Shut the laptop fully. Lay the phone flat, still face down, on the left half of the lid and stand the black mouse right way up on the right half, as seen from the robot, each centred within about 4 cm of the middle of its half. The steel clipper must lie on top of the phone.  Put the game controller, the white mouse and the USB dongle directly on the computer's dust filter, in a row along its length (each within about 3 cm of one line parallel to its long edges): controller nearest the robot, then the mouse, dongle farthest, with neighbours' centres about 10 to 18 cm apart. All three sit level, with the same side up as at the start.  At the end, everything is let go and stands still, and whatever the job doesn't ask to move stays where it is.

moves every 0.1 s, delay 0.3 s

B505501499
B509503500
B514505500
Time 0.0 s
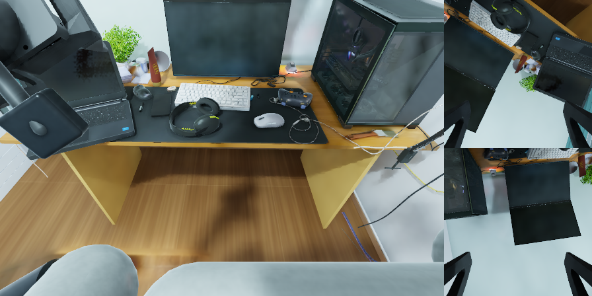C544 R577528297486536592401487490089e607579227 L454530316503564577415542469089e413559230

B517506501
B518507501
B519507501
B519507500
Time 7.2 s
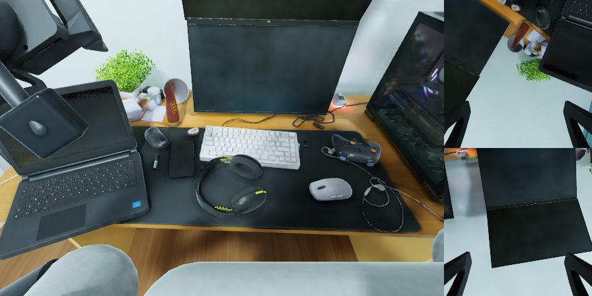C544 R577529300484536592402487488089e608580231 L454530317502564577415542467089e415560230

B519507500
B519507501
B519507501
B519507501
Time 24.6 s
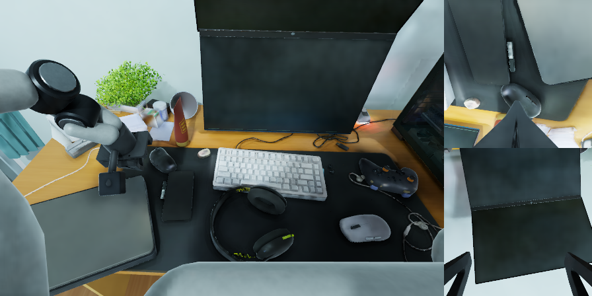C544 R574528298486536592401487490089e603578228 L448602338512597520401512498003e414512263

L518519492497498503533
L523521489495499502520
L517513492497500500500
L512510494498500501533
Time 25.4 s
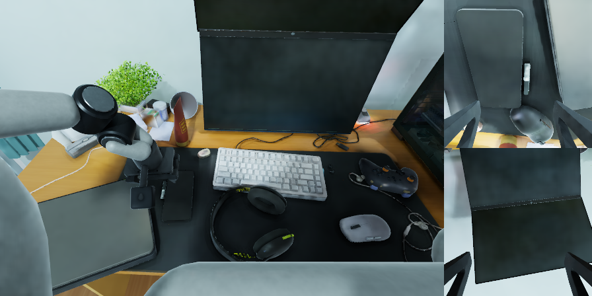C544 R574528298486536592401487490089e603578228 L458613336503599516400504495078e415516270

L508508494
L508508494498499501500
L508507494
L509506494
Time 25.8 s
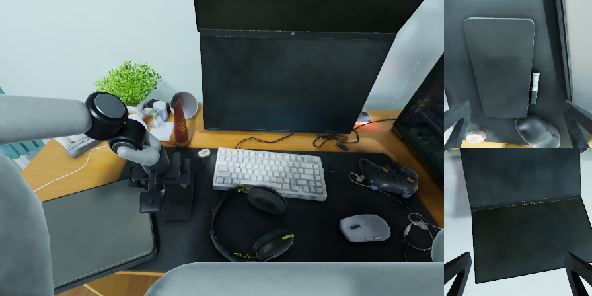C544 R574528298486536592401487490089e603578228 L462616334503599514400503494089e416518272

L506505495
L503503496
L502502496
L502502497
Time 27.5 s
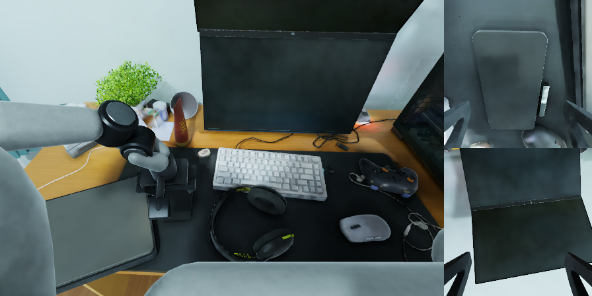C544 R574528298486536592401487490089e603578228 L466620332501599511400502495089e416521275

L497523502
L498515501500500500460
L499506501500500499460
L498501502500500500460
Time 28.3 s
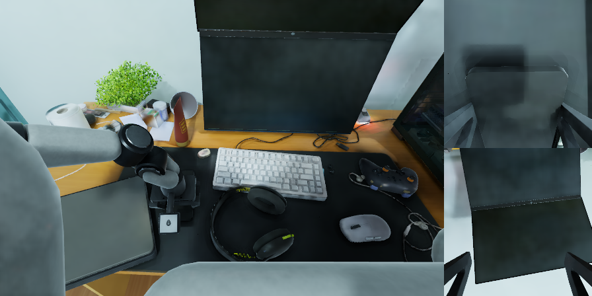C544 R574528298486536592401487490089e603578228 L468632329499600508400500495073e418528279

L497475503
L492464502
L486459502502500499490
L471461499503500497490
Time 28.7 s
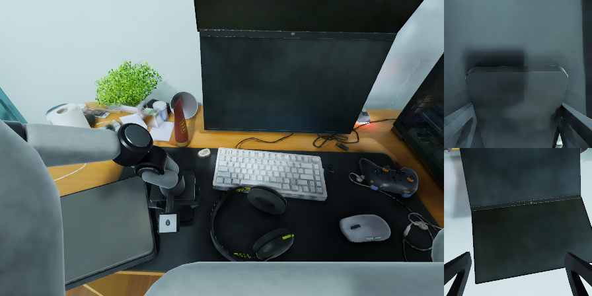C544 R574528298486536592401487490089e603578228 L468630329500600508400500495073e417526278

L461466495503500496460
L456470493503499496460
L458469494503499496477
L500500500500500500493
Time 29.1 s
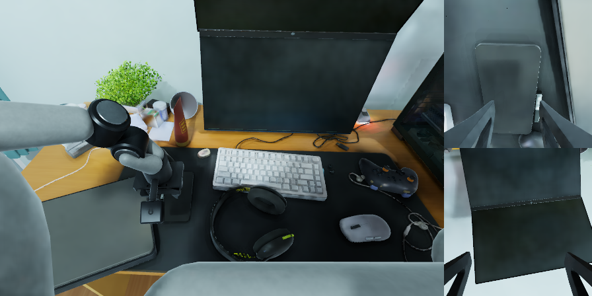C544 R574528298486536592401487490089e603578229 L461617327503600509400504495033e415517270

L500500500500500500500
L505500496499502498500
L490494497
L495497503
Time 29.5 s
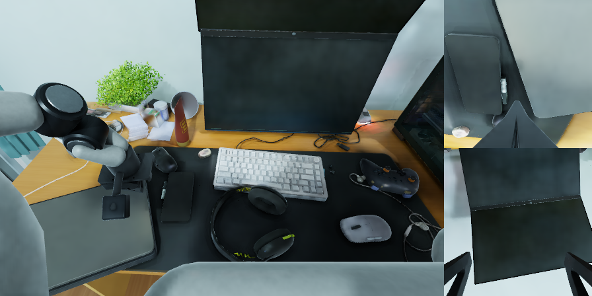C544 R574528298486536592401487490089e603578228 L451610326506599511400506494000e413512260

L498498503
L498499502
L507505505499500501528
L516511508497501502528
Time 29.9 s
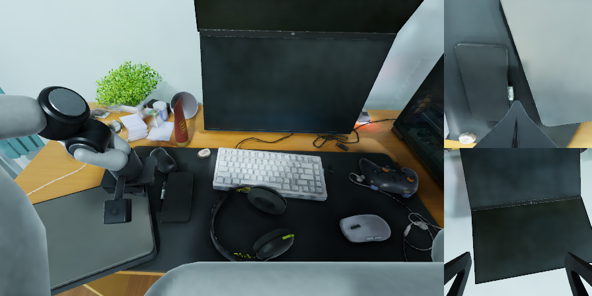C544 R574528298486536592401487490089e603578229 L451610324507599509400508495000e413512261

L522514510496501503540
L520514507496501502536
L516512506497501502525
L508507504499500501510
L508505503499500501532
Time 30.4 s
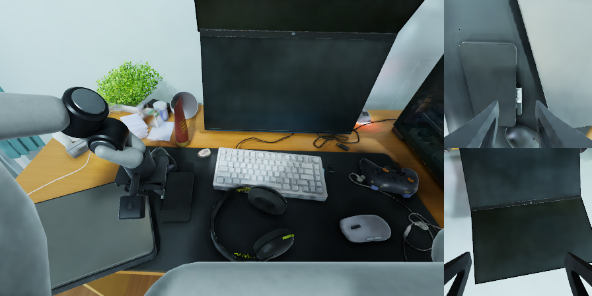C544 R574528298486536592401487490089e603578228 L457614327504600506400504496042e414515267

L507505503498500501532
L508506504498500501519
L507506503
L506505502499500501500
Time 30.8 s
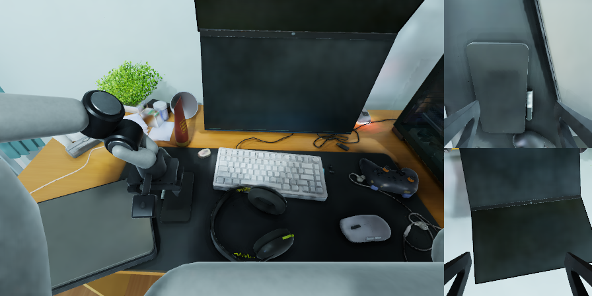C544 R574528298486536592401487490089e603578228 L461616329502600504400502497079e416518272

L505505503
L505505503499500501500
L503504502
L502502501
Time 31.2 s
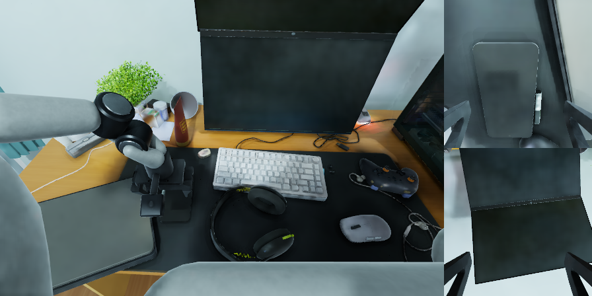C544 R574528298486536592401487490089e603578228 L463618329501600502400501498089e417520275

hold
hold
hold
hold
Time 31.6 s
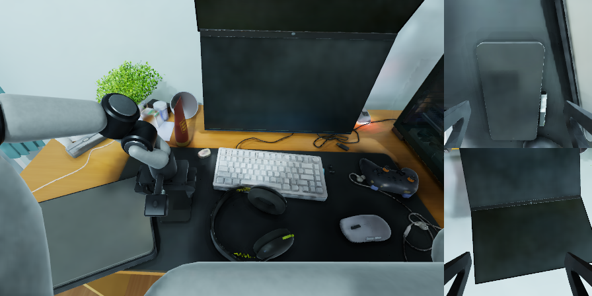C544 R574528298486536592401487490089e603578228 L464619330500600501400500498089e418521277

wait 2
L501503501
L502506501
L502508501
L502508501
L502508501
L502507501
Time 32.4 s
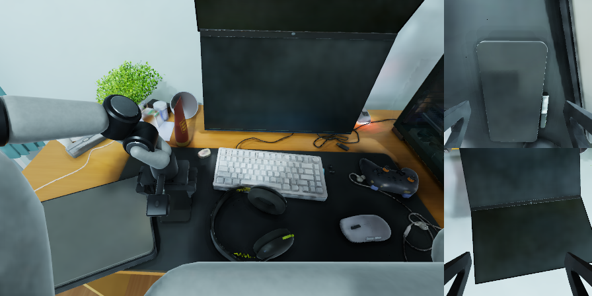C544 R574528298486536592401487490089e603578228 L465621330500600501400500497089e418522278

L501507501
L500508501
L500508501
L501508500
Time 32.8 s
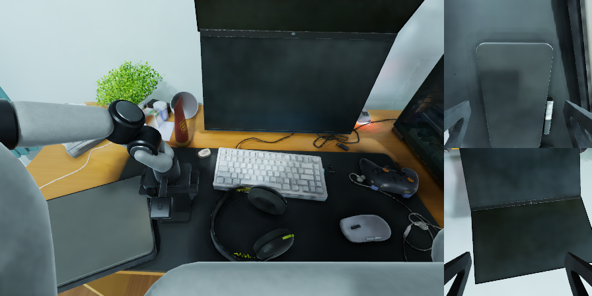C544 R574528298486536592401487490089e603578228 L466623331500600501400500497089e418524279

L502508500
L502508500
L502509500
L501509500
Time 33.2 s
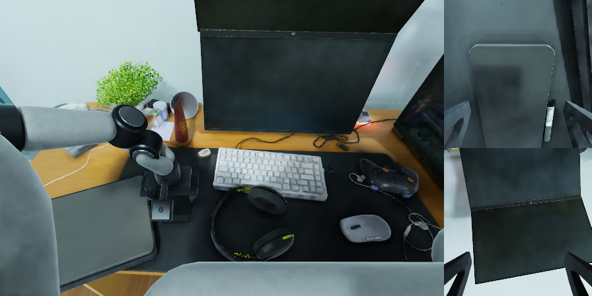C544 R574528298486536592401487490089e603578228 L465626331499600501400499497089e419525280

L501509500
L501506500
L502504499
L501502500
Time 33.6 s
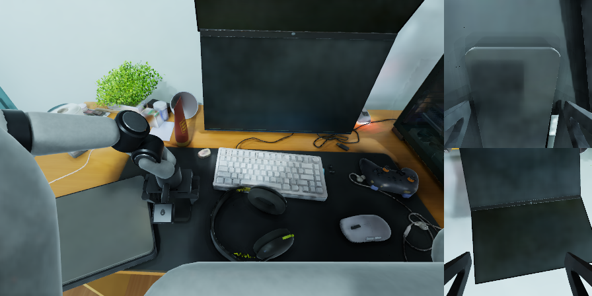C544 R574528298486536592401487490089e603578228 L465629331499600501400499497089e419527281

L501503500
L501503500
L501503499
L501502500
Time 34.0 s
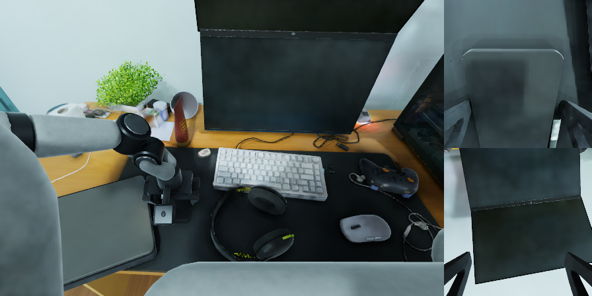C544 R574528298486536592401487490089e603578228 L466631331499600501400499497089e419528281

L501503500
L501503500
L501503499
L500500500
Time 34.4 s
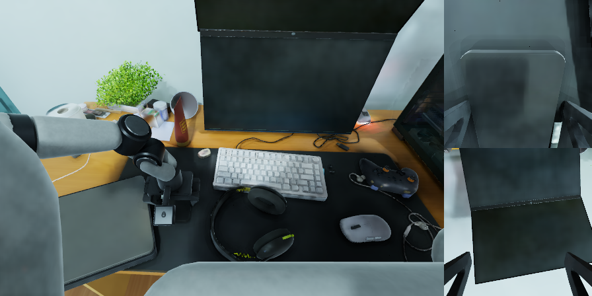C544 R574528298486536592401487490089e603578228 L466632331499600501400499497089e419529281

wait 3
L502500499
L503499499499500500500
L503499499499500500460
L502500499499500500460
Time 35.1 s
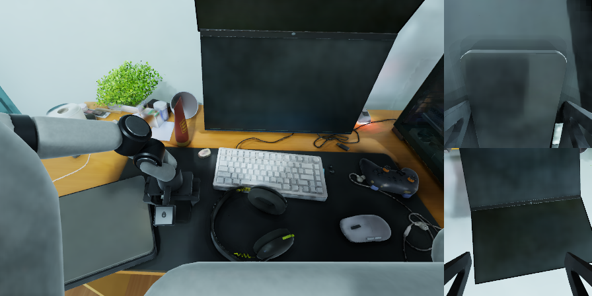C544 R574528298486536592401487490089e603578228 L466632331500600501400500497089e419529282

L500500500500500500460
L500500500500500500460
L499500500500500500460
L500500500500500500460
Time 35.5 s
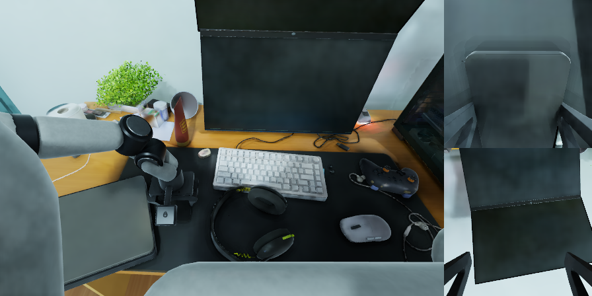C544 R574528298486536592401487490089e603578228 L467632331500600501400500497073e419529282

L505500499
L511500498
L515500497
L519499496
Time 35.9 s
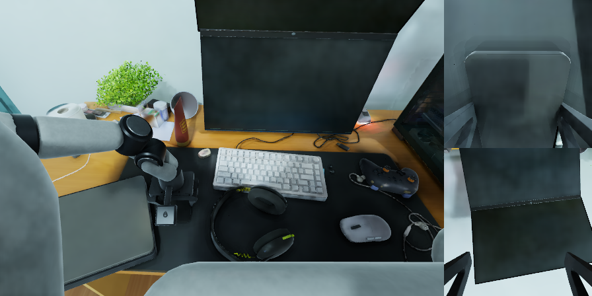C544 R574528298486536592401487490089e603578228 L467632331500600500400500497073e420529282

L513500496500501499518
L507500498500501500518
L503500499500500500517
L502500499
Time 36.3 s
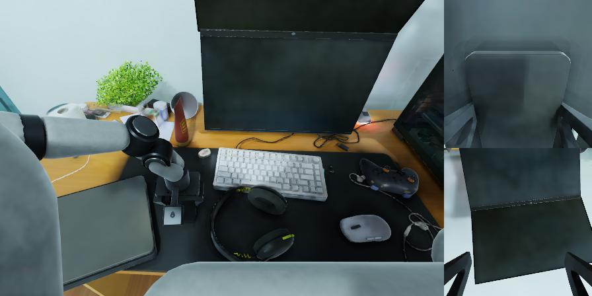C544 R574528298486536592401487490089e603578228 L471632331500600501400500497073e420530283

L502500498
L502500498
L503500498
L501500504
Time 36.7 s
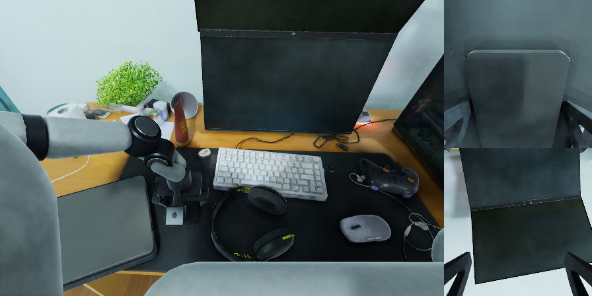C544 R574528298486536592401487490089e603578228 L471632331499600501400500497089e421530283

L500500508
L500500510
L499500508
L499501506
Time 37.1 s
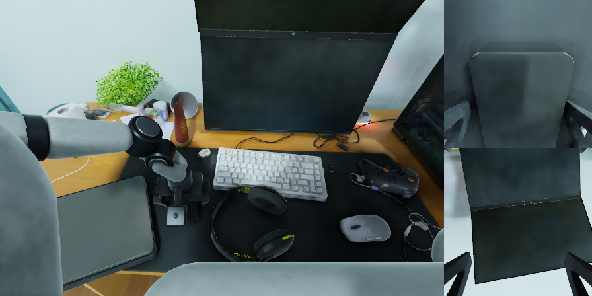C544 R574528298486536592401487490089e603578228 L472632331500600501400500497089e421530284

L499501507
L499500509
L500500508
L500501505
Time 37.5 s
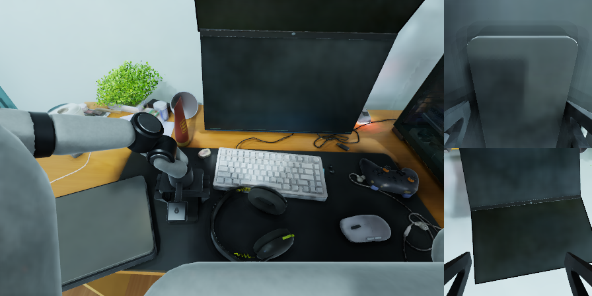C544 R574528298486536592401487490089e603578228 L472632334500600501400500497089e422531285

L500501503
hold
hold
hold
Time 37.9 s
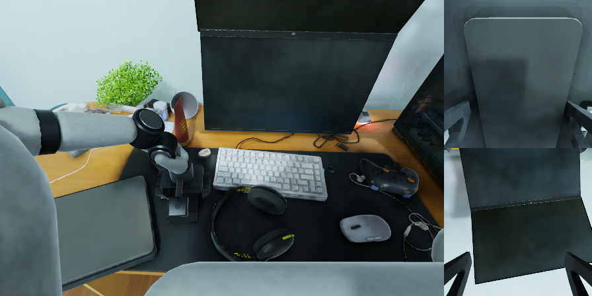C544 R574528298486536592401487490089e603578228 L472631336500600501400500497089e423531286

hold
hold
hold
hold
L498500501500500500492
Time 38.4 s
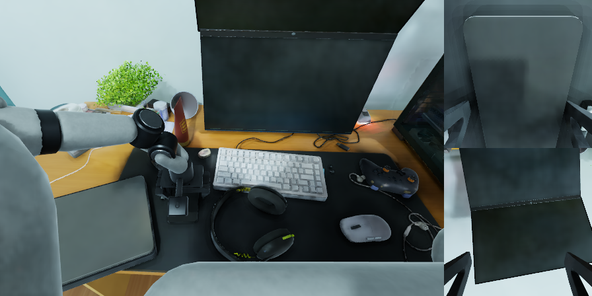C544 R574528298486536592401487490089e603578228 L472632337500600501400500497089e423532286

L496500503500499500492
L496500503500499500460
L498500501500499500460
L500500499500500500460
L500500499500500500460
L500500499500500500460
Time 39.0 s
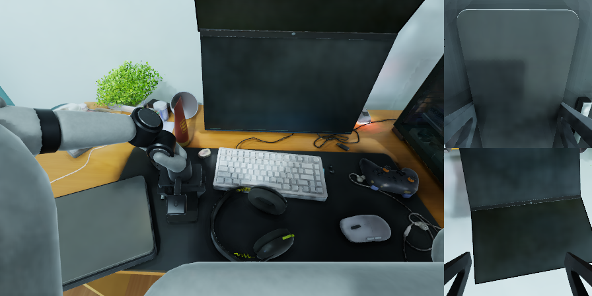C544 R574528298486536592401487490089e603578228 L471631337499600501400500496074e423532286

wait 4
L500498500
L500496500
L500494500
L501493501
L500494501
